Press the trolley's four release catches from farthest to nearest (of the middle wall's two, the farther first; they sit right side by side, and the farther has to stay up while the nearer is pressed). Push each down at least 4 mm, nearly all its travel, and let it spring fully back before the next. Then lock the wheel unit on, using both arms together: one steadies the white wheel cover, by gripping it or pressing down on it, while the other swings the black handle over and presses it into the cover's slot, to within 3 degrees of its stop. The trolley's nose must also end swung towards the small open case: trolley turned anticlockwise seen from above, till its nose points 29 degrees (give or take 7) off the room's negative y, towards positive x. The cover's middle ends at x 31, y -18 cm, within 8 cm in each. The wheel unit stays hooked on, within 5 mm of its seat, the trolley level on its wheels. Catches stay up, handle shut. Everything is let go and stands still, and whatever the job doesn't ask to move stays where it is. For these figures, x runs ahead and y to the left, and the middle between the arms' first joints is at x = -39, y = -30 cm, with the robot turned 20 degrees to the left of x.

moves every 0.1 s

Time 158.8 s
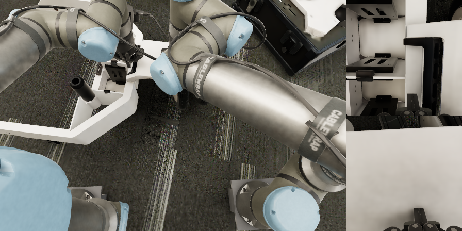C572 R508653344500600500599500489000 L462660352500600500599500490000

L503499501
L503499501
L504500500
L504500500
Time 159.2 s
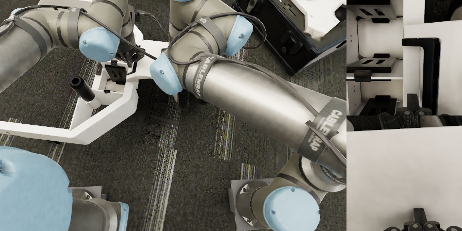C572 R508653344500600500599500489000 L463660352500600500599500490000

L504499500
L503499500
L502499500
L502499500
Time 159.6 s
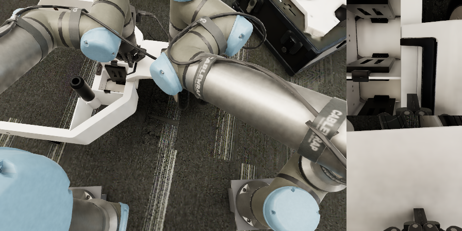C572 R508653344500600500599500489000 L464660352500600500599500490000

L502499501
L502499501
L502499501
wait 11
R500498500 L499500500
R500494500 L498500500
R500491496 L497501500
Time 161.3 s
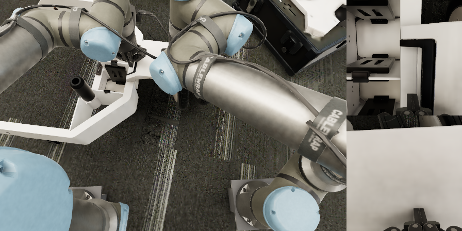C572 R508652343500600500599500489000 L464660352500600500599500490000

R499488494 L496502500
R499491489 L497504500
R499495486 L498505500
R499498484 L499505500
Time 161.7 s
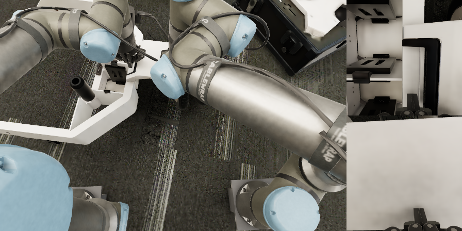C572 R508650340500600500599499489000 L463661352500600500599500490000

R498498484 L500504500
R499498485 L501503500
R498498485 L502502499
R498498485
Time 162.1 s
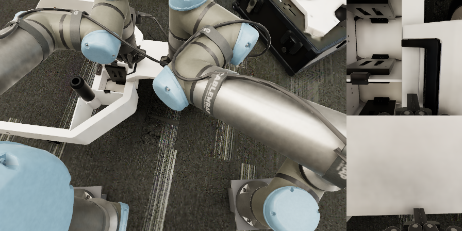C572 R508650334500600500599499489000 L463662352500600500599500490000

R498498484
R499501485
R499503486
R499509491
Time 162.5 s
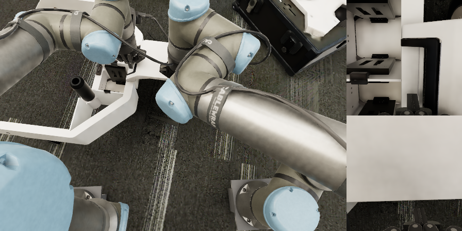C572 R508651329500600500599499489000 L463662352500600500599500490000

R499511495
R499514500
R499514502
R499509504
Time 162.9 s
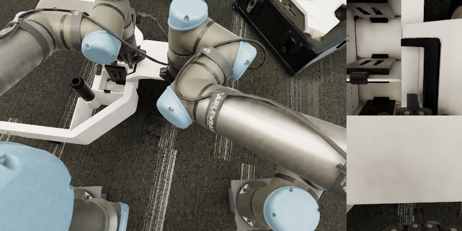C572 R507656328500600500599500489000 L463662352500600500599500490000

R500504506
R501500506
R500499507
R500499506 L500500501
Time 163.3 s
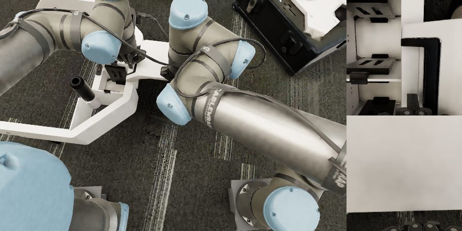C572 R508657330500600500599500489000 L463662352500600500599500490000

R501499505500499500500 L501500502500499500500
R502498506 L502500504
R504498508501498500500 L504500505500498500500
R505498510501498501500 L505500507
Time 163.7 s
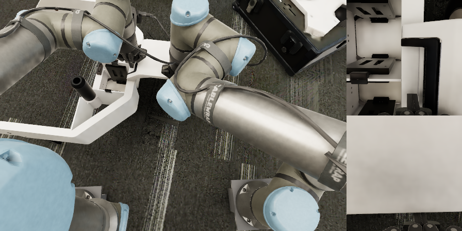C572 R509657332501600500600499491000 L464662353500600500600500491000

R506499511501497501500 L505500507500498500500
R507499513 L506500509500498500500
R507499514500497500500 L507500509500497500500
R505498511 L505500507
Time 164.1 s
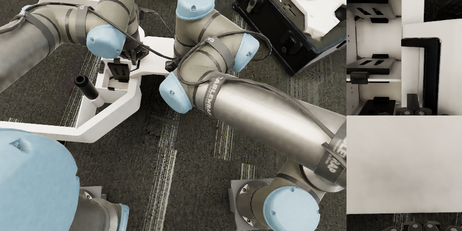C572 R512657336500600500600500494000 L466662356500600500600500494000

R505498511 L505501507499498499500
R506498511500498500500 L505501508499498499500
R505498511 L505501507
R505499510 L505500507500498500500
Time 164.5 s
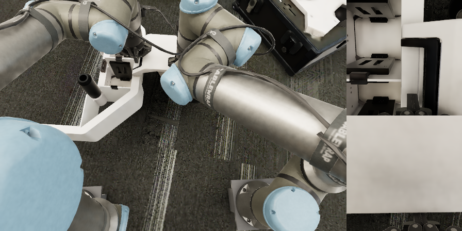C572 R514657339500600499600500497000 L468662358500600500600500496000

R506499512501498500500 L505500508500498500500
R505499511 L505500507
R505498511 L504501507500498500500
R505498512500498501500 L505501508500497500500
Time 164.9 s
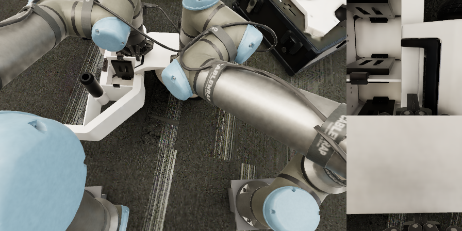C572 R516657343500600500600500499000 L469662360500600500600500499000

R505498511 L504501507
R505498511500498500500 L504500507
R505498512501498500500 L504500508500498500500
R504498511 L504500508
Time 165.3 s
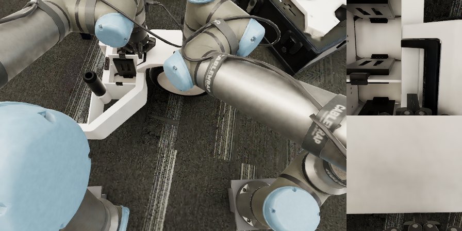C572 R518657347500600499600500501000 L471662363500600500600500501000

R504498512 L504501507
R504498513500498500500 L504501508500498500500
R504499512 L504501507
R504499511500498500500 L504500507500498500500
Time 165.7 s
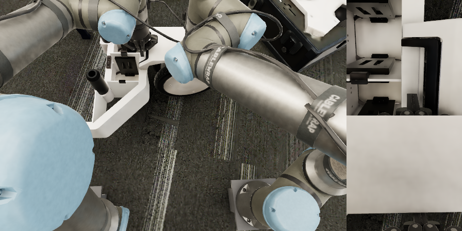C572 R520657350500600499600500504000 L473662365500600500600500504000

R505499512501498500500 L504500508500498500500
R505498511 L504500508
R505498512501498500500 L503501508500498500500
R505498513500498501500 L504501508500498501500
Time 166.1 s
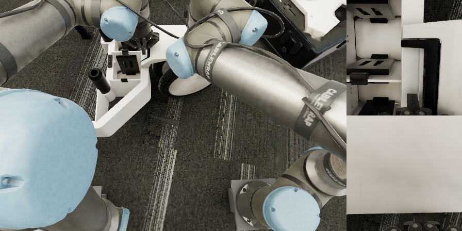C572 R522657354501600500600499506000 L474662368500600500600500506000

R504498512 L503501507
R503498511500498501500 L503501507500498500500
R504498512501498500500 L503501509500498500500
R503498511 L503500508
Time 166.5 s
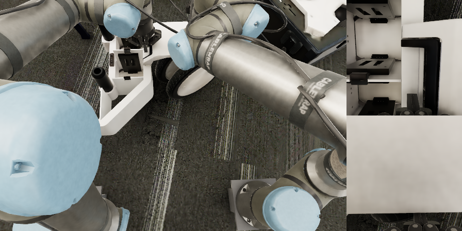C572 R523657357500600499600500508000 L476662370500600500600500508000

R504498512501498500500 L503500508500498500500
R504499513 L503500508500497500500
R504499512 L503501508
R503499511500498500500 L503501508
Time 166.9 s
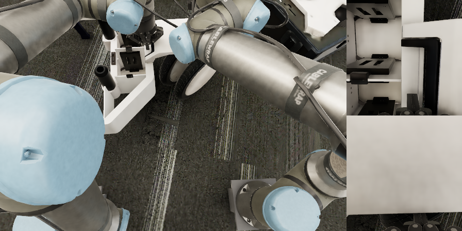C572 R525657361500600500599500510000 L477662373500600500599500511000

R504498512 L502501509499498500500
R503498512500498500500 L502500508
R503498512501498500500 L502501507500498500500
R504498513501497500500 L503501508500498500500
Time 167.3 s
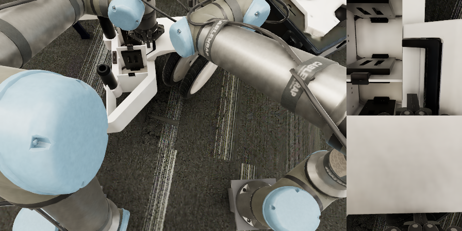C572 R526657365500600499599500513000 L478662375500600500599500513000

R504498512 L503501508
R503498512500498500500 L503500508500498500500
R503499512 L503501509500498500500
R503499512500498501500 L502500508
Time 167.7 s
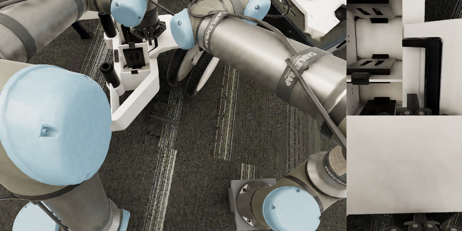C572 R528657369501600499599499516000 L480662378500600500599500516000

R503499510 L502501508500498500500
R502498510501498501500 L502501507
R503498512 L503501509500498500500
R502498511501498500500 L502501507500498500500
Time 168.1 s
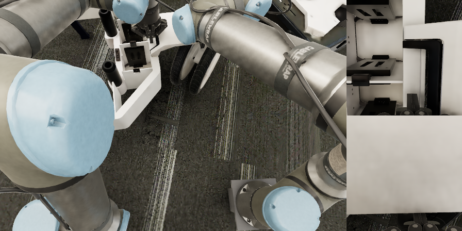C572 R529657372500600500598500518000 L480662381500600500598500518000

R502498511 L502500507
R502498511500498500500 L502501506500498501500
R502498509 L502501506
R502499508500498500500 L501501505
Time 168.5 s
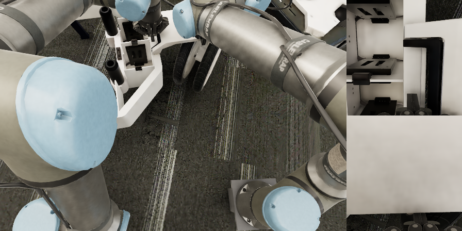C572 R530657375500600499598500520000 L481662382500600500598500520000

R501499507 L500500506500499500500
R501499508 L500501505
R501498507 L501501505
R501498506501499500500 L500501504500499500500
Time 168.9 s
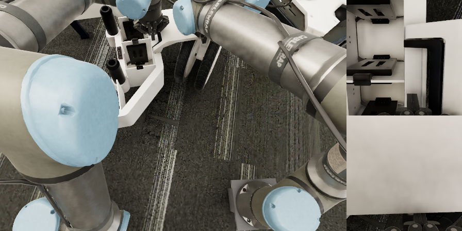C572 R531657377500600499598500520000 L482662384500600500598500521000

R500498505 L501500504
R500498505 L500501503
R500498505 L500501503
R500498505 L500501503500499500500
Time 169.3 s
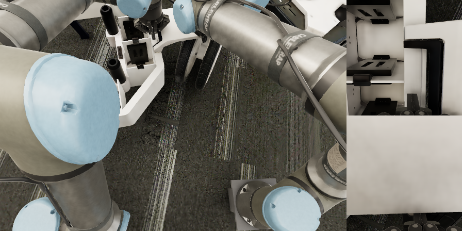C572 R531657378500600500598500521000 L482662385500600500598500521000

R500498505500499500500 L500501503
R500498505 L500501503
R500498504 L500501503
R500498504 L500501503499499500500
